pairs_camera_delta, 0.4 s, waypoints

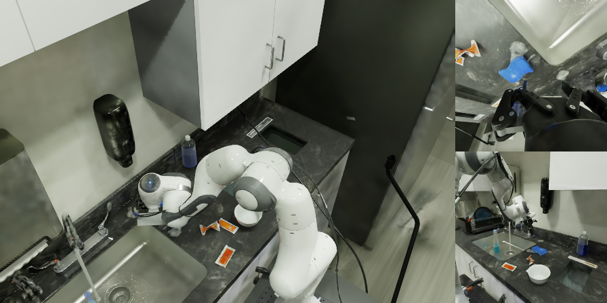R -290 236 1650, -10 39 92, -99 2 -12, 89. Camera 1419, 0 -72 -70

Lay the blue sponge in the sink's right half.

position x=+67 y=+0 z=+23 rotation rx=-15.3 ry=+20.4 rz=+21.1
